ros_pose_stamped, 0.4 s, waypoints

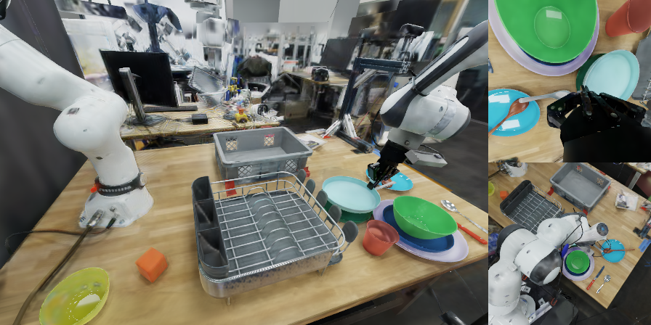R 568 -35 84, 0 24 -97, 2 97 24, 3. Camera 170 565 528, 81 -24 -54, -27 -96 2
pose: {position: {x: 0.5685, y: -0.0349, z: 0.0836}, orientation: {x: -0.012, y: -0.993, z: -0.119, w: 0.002}}
gripper: {position: 0.0025}

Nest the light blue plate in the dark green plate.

pose: {position: {x: 0.5729, y: -0.0323, z: 0.0671}, orientation: {x: -0.007, y: -0.992, z: -0.127, w: -0.003}}
gripper: {position: 0.0002}
